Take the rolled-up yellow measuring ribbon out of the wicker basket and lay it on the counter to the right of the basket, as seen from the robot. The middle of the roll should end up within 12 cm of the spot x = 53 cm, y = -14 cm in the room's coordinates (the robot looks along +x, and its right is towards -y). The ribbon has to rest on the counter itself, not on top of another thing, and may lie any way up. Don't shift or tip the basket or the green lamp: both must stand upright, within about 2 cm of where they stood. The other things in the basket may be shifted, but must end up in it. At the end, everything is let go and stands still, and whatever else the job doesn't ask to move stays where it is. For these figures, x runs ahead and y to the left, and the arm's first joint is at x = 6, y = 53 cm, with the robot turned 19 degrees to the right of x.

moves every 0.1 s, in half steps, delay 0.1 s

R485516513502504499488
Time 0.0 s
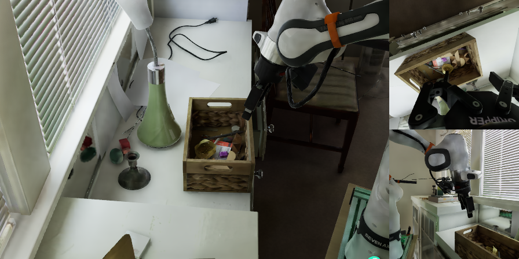C539 R537692508470595494460481410088e639590437

R469532523505508497488
R452550537507514498491
R438564544507518496500
R434566543505518495500
R429568546505518495500
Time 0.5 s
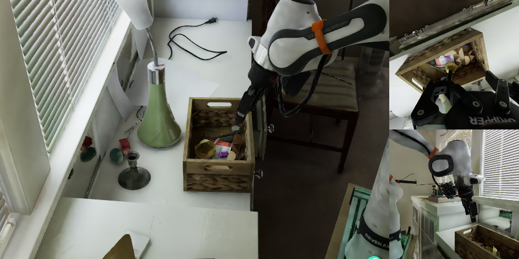C539 R532699512471596499454485413076e631588441

R428568550507518496500
R432562549507518496500
R435568548507518496500
R435572546507520496500
R438570542507518496500
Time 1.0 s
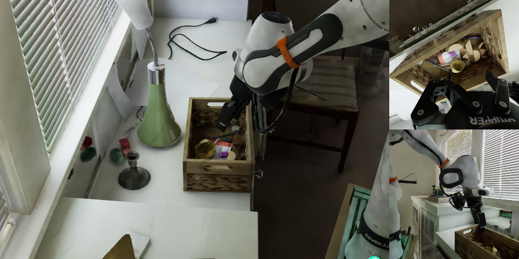C539 R522711519474596506445490417076e612587449

R443572537507516496500
R451566533507514498500
R456558528504512499500
R463548526504510499500
R468534521504508501500
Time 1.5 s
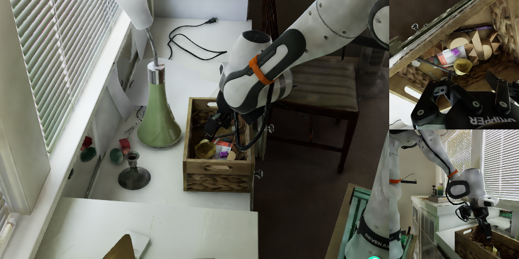C539 R516724524477597511439494421076e597589454

R473526518504506501500
R476520513
R479518509
R479518509
R481518510
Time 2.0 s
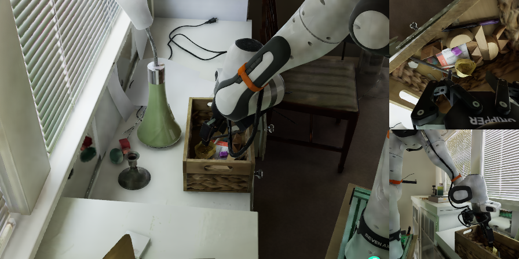C539 R514728525478597512437496422076e590591457

R481518510
R485514513
R487508511
R489504512
R491500510
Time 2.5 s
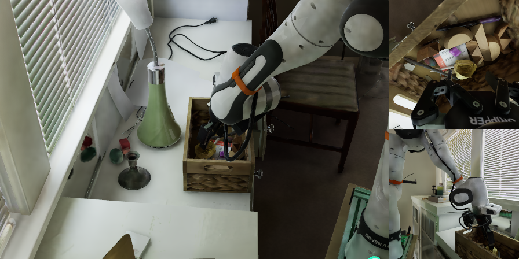C539 R512731525478597512437496423076e587592457

R491498510
R491496510
R491496510
R494498509
R497500505
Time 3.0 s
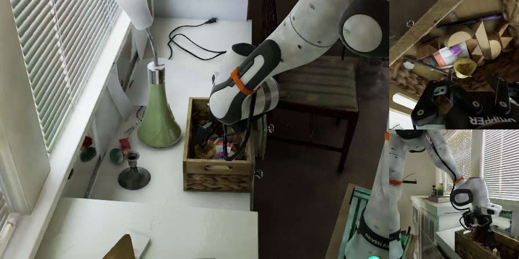C539 R511731526477597513437495422076e586593458

hold
hold
hold
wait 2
R498516501
R493530502
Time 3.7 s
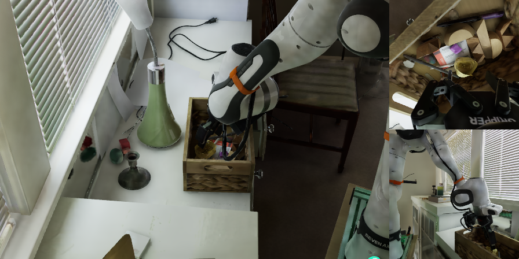C539 R511731526477596513437495422076e585593458

R493530502
R493536504
R490536506
R492530506
R492526508
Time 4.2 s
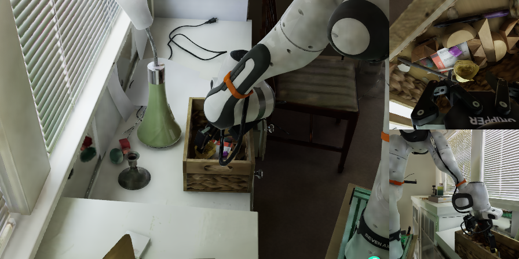C539 R510737526477597513437495422076e581595460

R492522506
R492520506
R495514505
R495514505
R495514505
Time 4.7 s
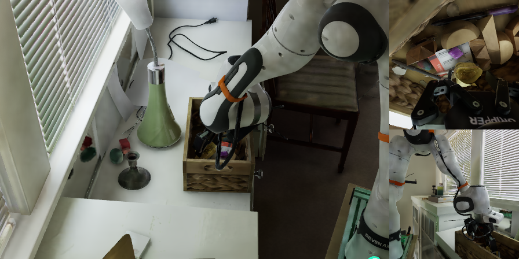C539 R509741527477597513437495422076e578598462

R495512503
R495512503
R497508503500500500460
R497504503500500500460
R498500501500500500460
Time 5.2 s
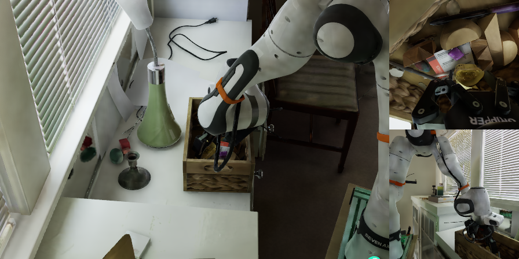C539 R509742528477596513437496422062e577599463

R500500498498500500460
R501502496498500500460
R501502496498500500460
R501502496498500500460
R501502496
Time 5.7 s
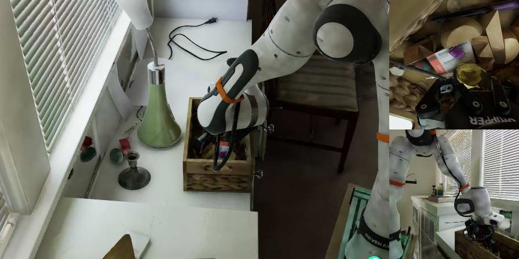C539 R508742528477596513437495423057e577599463

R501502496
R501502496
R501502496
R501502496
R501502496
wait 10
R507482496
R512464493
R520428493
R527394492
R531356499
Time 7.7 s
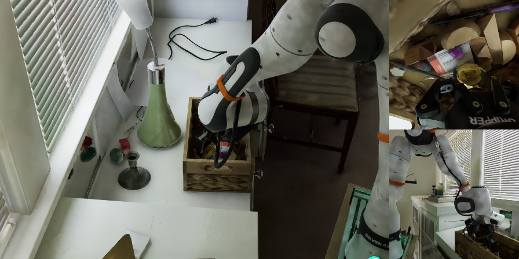C539 R510739528479597511438495422057e581596461

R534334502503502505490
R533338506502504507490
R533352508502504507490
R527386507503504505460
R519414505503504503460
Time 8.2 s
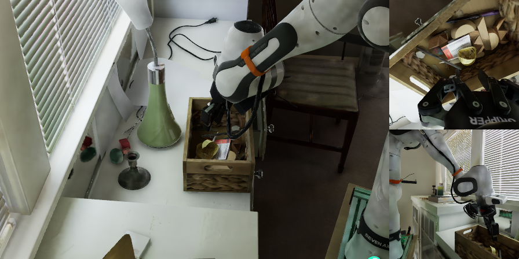C539 R514715531478597511438495422041e596589455

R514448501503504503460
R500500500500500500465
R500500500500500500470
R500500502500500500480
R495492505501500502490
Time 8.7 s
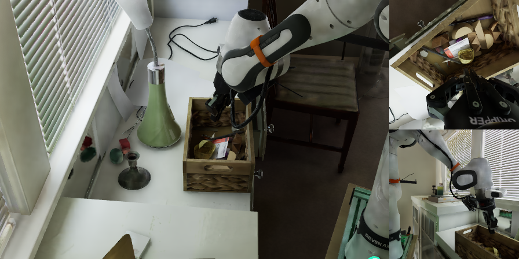C539 R516712530479597509438494422001e601588454

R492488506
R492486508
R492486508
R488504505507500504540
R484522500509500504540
